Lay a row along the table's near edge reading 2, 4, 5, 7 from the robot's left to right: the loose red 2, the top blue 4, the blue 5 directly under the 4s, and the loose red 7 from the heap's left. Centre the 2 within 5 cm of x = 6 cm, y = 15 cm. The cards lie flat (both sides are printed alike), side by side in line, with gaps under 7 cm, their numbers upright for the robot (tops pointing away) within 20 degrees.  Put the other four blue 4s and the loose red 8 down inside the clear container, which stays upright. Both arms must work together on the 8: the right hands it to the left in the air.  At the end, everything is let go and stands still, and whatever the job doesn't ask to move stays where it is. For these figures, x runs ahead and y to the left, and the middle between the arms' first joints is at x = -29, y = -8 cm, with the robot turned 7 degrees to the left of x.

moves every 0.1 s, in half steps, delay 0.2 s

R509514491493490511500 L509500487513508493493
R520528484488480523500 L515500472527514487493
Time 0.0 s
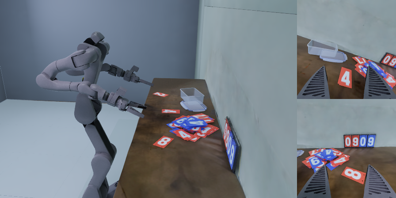C520 R495663626592538493490504401119e335622661 L509661757593535489500470405119e343621757

R531524485487474526500 L518500462530518483488e513506587
R535518484486474524500 L518502464530520483492e520512588
R536518484484474524500 L518504460531522485488
R536518482484474524500 L520500462530520483492
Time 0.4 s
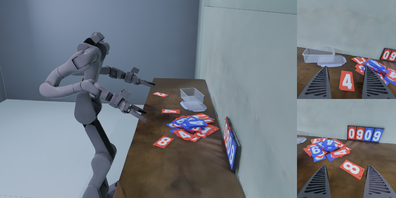C520 R496670623586551500502497400119e343636651 L512661754595530487492484402107e344622765

R534520480484474524500 L520500462530518483489
R532520476482474524500 L520502462530518483493
R529520475482474524500 L520500466530518483488
R527524471481476528500e597394302 L520500466528520483492
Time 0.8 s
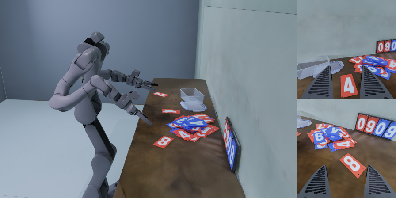C520 R502677621572568511524490403119e368650619 L517661746595522479476512404089e350626777

R525528467479474532500e612378323 L519502468528520481489
R526526459475470533500e622368346 L519504470530518481493
R531522456475472531500e616364385 L517504470532518482488
R531520467479474526500 L517502470530518483492
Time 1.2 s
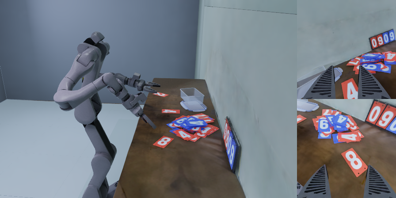C520 R505685619556581516542489410119e385636590 L521661739594516470467535413072e357630785

R535514466480474522500 L517502474530518483489
R537512466482474522500 L518504476532518482492
R548502457480476518500 L517504474532518482488
R560500461480472520500e622524515 L517506474530518481492
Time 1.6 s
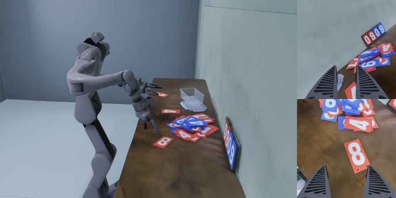C520 R506694617534593516560491421119e404613574 L523661733592513463462555425058e363633791

R565504469481470526500e636524526 L517506474530518481489
R572506474479466528500e646510530 L517506474530518483492
R573506472477462531500e653492536 L519506474530518483500
R573506470475460533500e653476542 L519510472532520482500
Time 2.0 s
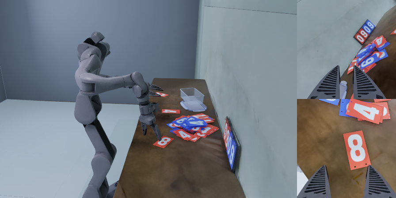C520 R507703611516598511572496431119e419613574 L526663726587512453462576448039e373635798

R565490473480470520500e616468532 L519510470532520482500
R556474478485482508500e574464518 L517512470530518483500
R552462494495496494500 L516514466530518483500
R518486500 L519514468530520483500
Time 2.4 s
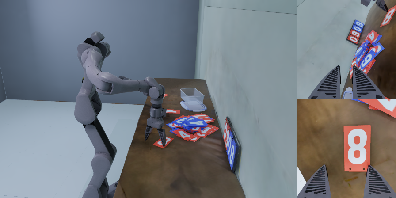C520 R511709608497600501584503445119e437613579 L530665719582513445466590472037e383637804

L519510470526518483500
L515510474523514485500
Re503478494 L512506479519512488500
Re505476493 L507502487511508493500
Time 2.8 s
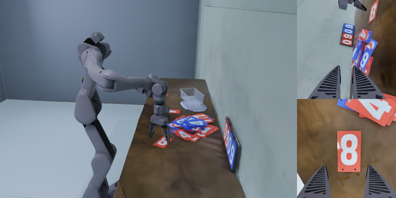C520 R516706607499600500584501446119e441610580 L532668712577516438475597494037e392637807

R518484496 L505504489510506495500
L505506487510506495500
R494504501 L505506489510506495500
R496504500 L505508489510506495500
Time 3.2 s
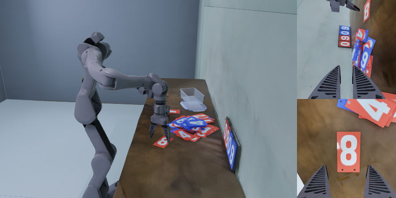C520 R516705607499600500584501446119e442608579 L533669709574518436480598504037e397637809

L503508490510506497500
Re502480496 L505506491510506497500
Re504480496 L503506492510506495500
R514490497 L501504494506504497500
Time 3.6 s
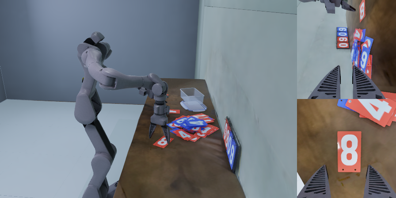C520 R515706608498600500584502446119e442607579 L534670707573520434483598511037e400637810

L500500496
R496504500
R496504500
R496502500
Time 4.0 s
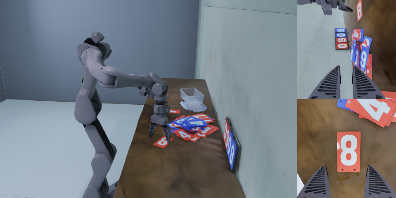C520 R516705607499600500584501446119e442605579 L535671706572521434485598514037e402637810

hold
hold
hold
hold
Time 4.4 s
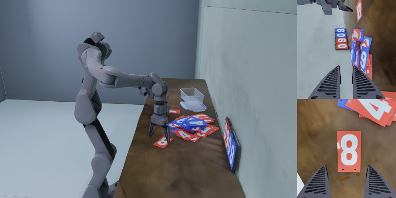C520 R516706607499600500584501446119e442605579 L535671706572521433485598515037e402637810

R502510496
R503516492
R501520492
R497518494
R498516496
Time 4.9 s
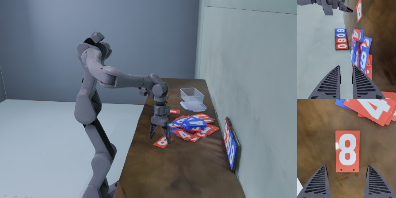C520 R517707606499600500584501446119e442605579 L534671706571521433485598514037e402637810

R498514496
R496516498
R496512498
R496512500
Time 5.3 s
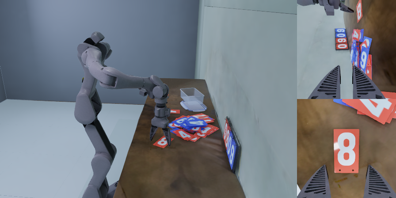C520 R517709605499600500584501446119e442606579 L534671706571521433485598514037e402637810

R496514502
R496510502500500500495e502494500
R496506502500500500495e502492498
R508494499500500498495
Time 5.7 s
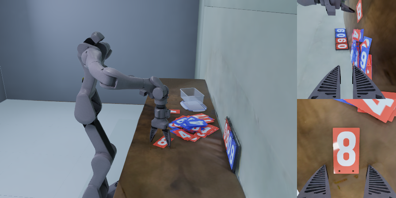C520 R517711605499600500584501446118e442607579 L534671706571521433485598514037e402637810

R500494500500500500495
R500496500500500500495
R500498500500500500495
R500500498500500500495
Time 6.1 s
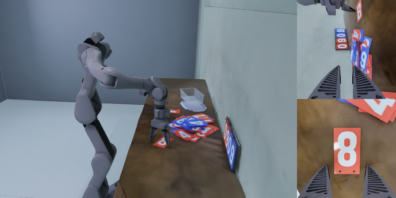C520 R517711605499600500584501446109e442606579 L534671706571521433485598514037e402637810

R500500498500500500495
R500500498500500500495
R500500500500500500495
R500500500500500500495
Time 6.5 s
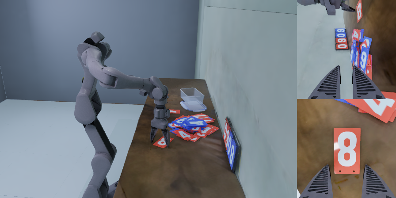C520 R517711605499600500584501446103e442606579 L534671706571521433485598514037e402637810

R500500500500500500495
R500500500500500500495
R500500500500500500495
R500500500500500500495
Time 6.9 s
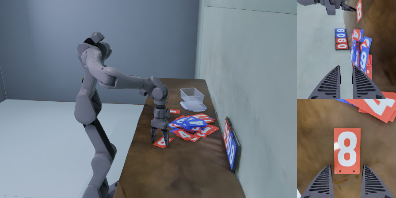C520 R517711605499600500584501446093e442606579 L534671706571521433485598514037e402637810

R500500500500500500495
R500500500500500500495
R500500500500500500495
R500500500500500500495
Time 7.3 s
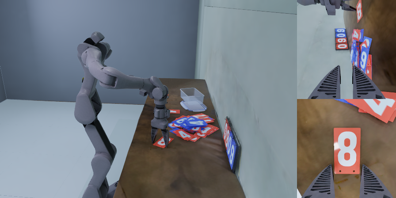C520 R517711605499600500584501446085e442606579 L534671706571521433485598514037e402637810

R500500500500500500495
R500500500500500500495
R500500500500500500495
R500500500500500500495
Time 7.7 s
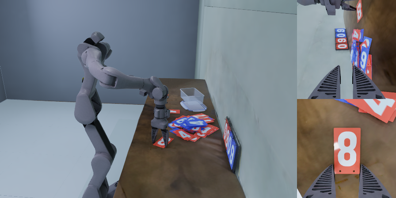C520 R517711605499600500584501446078e442606579 L534671706571521433485598514037e402637810

R500500500500500500495
R500500500500500500495
R500500500500500500495
R500500500500500500495
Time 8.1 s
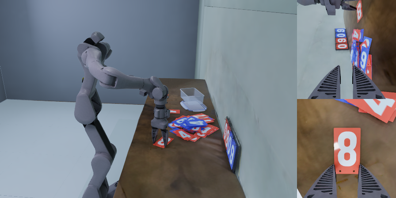C520 R517711605499600500584501446070e442606579 L534671706571521433485598514037e402637810

R500500500500500500495
R500500500500500500495
R500500500500500500495
R500500500500500500495
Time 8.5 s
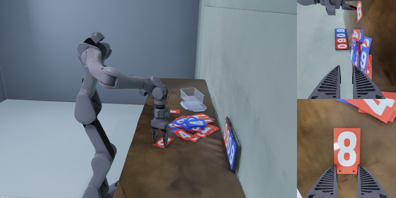C520 R517711605499600500584501446062e442606579 L534671706571521433485598514037e402637810

R500500500500500500495
R500500500500500500495
R500500500500500500495
R498500500500500500495
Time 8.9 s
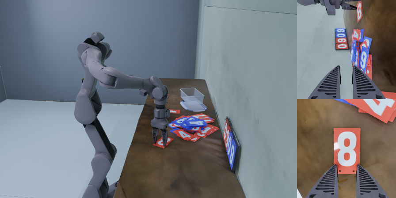C520 R517711605499600500584501446056e442606579 L534671706571521433485598514037e402637810

R498500500500500500495
R500500500500500500495
R500500500500500500495
R500500500500500500495
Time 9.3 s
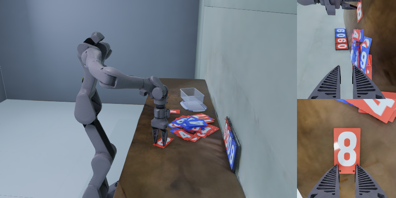C520 R517711605499600500584501446049e442606579 L534671706571521433485598514037e402637810

R500500500500500500495
R500500500500500500495
R500500500500500500495
R500500500500500500495
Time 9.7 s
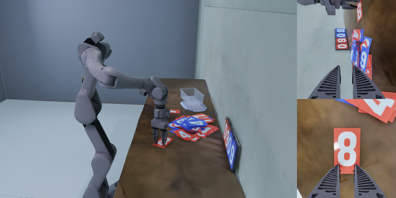C520 R517711605499600500584501446042e442606579 L534671706571521433485598514037e402637810

hold
hold
hold
hold
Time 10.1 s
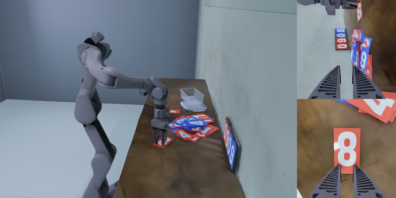C520 R517711605499600500584501446037e442606579 L534671706571521433485598514037e402637810

R500498500500500500507
R500496500500500500507
R500496500500500500540
R500498500500500500540
R500498498500500500522
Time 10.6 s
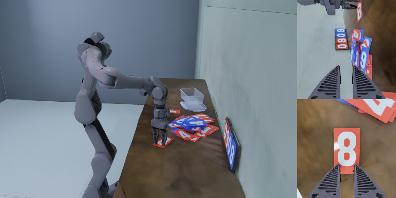C520 R517710605499600501584501446050e442606579 L534671706571521433485598514037e402637810

R500498498500500500506
hold
hold
hold
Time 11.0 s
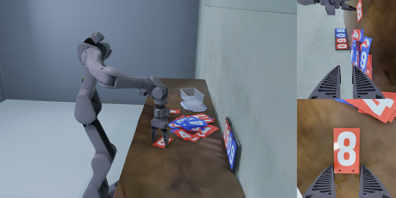C520 R517710605499600501584501446080e442606579 L534671706571521433485598514037e402637810

R500504500
R500506500
R500508500
R498510500
R498508502
R498508502
R498506502
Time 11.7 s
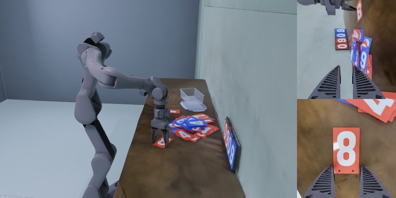C520 R517711605500600500584501446081e442606579 L534671706571521433485598514037e402637810

R498504502
R498504502
R498504502
hold
hold
R498502502
hold
R498502502
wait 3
R498502502
R498502504500500502495
R496500504500500502495
R496496502500500500495
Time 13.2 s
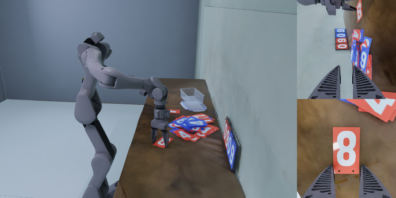C520 R517711605499600500584501446080e442606579 L534671706571521433485598514037e402637810

R496496500500500500495
R498498498500502500495
R500498498500502500495
R502498498500500500495
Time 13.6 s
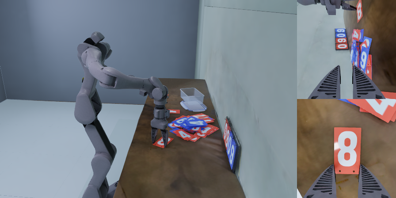C520 R516711605499600500585501447073e442606579 L534671706571521433485598514037e402637810

R502498500500500500495
R502498500500500500508
hold
hold
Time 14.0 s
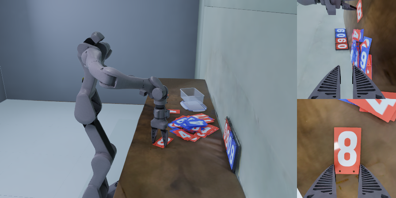C520 R516711605499600501584501446073e442606579 L534671706571521433485598514037e402637810

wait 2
R501482508
R504462516
R512456537500504502500
R516460555502504504500
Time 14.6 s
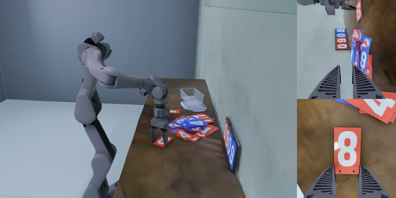C520 R516709606499600501584502446073e443605579 L534671706571521433485598514037e402637810

R517466561504504504500
R519466560
R517466565502504504500
R517464569504504504500
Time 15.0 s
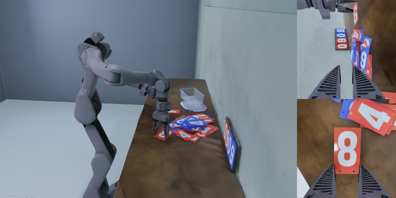C520 R518702615496600502583504444073e449604582 L534671706571521433485598514037e402637810

R515474545e532478519
R511478545502502502500e534470520
R522468554502504502500
R525464566502504502500
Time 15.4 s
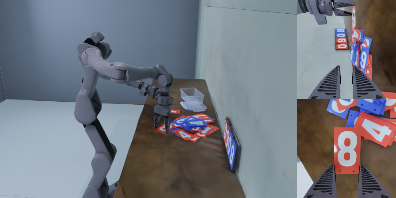C520 R520697627493600504581508442073e458601588 L534671706571521433485598514037e402637810

R524472538
R524474540500502498500
R514478557502504504500
R523468568
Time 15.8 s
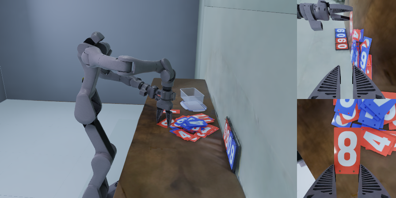C520 R523692637492599506579510440073e466593594 L534671706571521433485598514037e402637810

R516480540
R517482542502502500500
R514482557504506504500
R517480569502504504500
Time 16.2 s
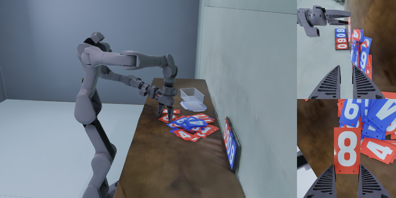C520 R526688648490599507578512439073e472587601 L534671706571521433485598514037e402637810

R513486543
R513488545502502502500
R514486559e524480552
R516484571502504504500e525478564
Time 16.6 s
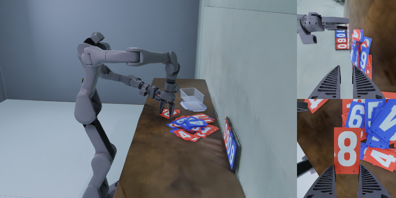C520 R529685659488599510576515437073e477584610 L534671706571521433485598514037e402637810

R519486546
R513490549502502502500
R510492559
R508492559502502504500e514484555
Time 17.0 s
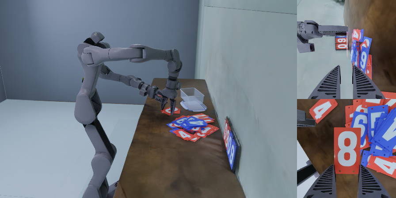C520 R532682669487598511574517435073e481582619 L534671706571521433485598514037e402637810

R504494552e509482547
R514490533
R507494527502500500500
R505498526
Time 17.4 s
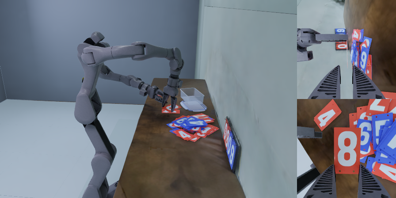C520 R533681678485598513573520434073e483580628 L534671706571521433485598514037e402637810

R505500524502502502500e503482524
R502502520e500478522
R513488525
R506492519
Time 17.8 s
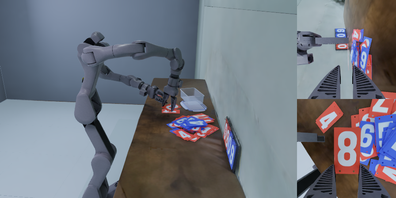C520 R534681682484598514571521433073e484579633 L534671706571521433485598514037e402637810

R502498514
R503500512
R501500510e500484514
R501502510e500482514
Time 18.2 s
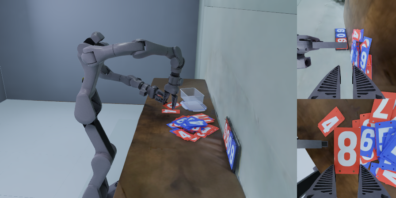C520 R535680686484598514572521434073e484577637 L534671706571521433485598514037e402637810

R507492513
R503496508
hold
hold
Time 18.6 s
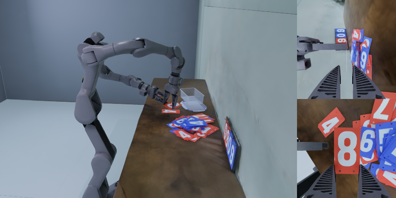C520 R536680687484598514572521434073e484575639 L534671706571521433485598514037e402637810

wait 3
L513504489
L524508477498498500500
L528506481
L523502491
L519504494500498498495
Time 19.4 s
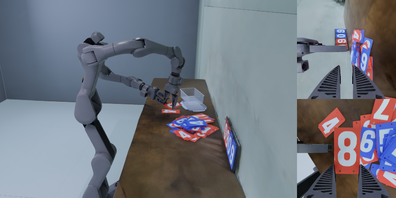C520 R536680687484598514572521434073e484575639 L536672703571521433484598514037e404639809

L517506492500498498495
L515502492
L513500495
L513502495
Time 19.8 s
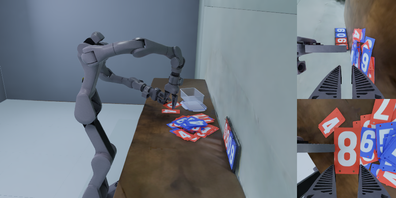C520 R536680687484598514572521434073e484575639 L539673700572520433485598513032e407642806

L512502497
L512502497
L510504497
L508504499500498500495
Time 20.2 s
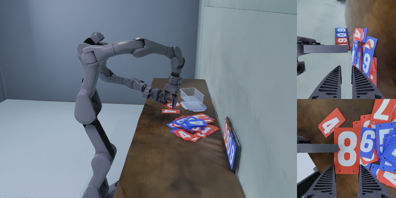C520 R536680687484598514572521434073e484575639 L541673699572519433486598513032e409643805

L504504502500498500495
L502502504500500500492
L502502504500500500492
L502500502500500500492
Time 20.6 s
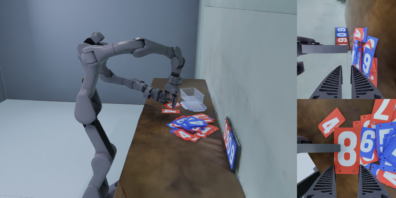C520 R536680687484598514572521434073e484575639 L542673698572519434485598513025e410644805

L502498500500500500492
L502498500500500500493
L500500502500500500495
L500500502500500500495
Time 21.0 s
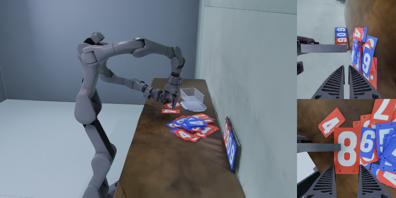C520 R536680687484598514572521434073e484575639 L542674698572519434485598513011e410644805

L500500500500500500495
hold
hold
hold
